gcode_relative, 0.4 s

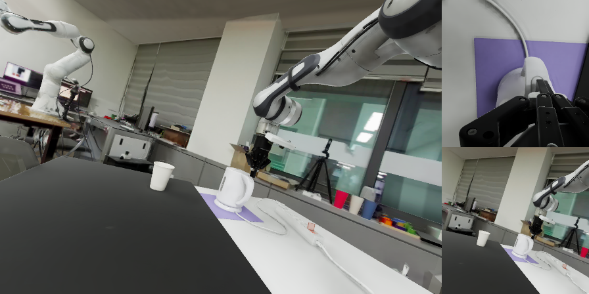R 729 -142 192, 1 0 -100, -1 100 0, 0. Camera 149 347 270, 89 -46 -1, -44 -85 30

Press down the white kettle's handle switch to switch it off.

G91 G1 X-2.3 Y0.5 Z-10.4 A0.0 B0.3 C0.0 S0.0
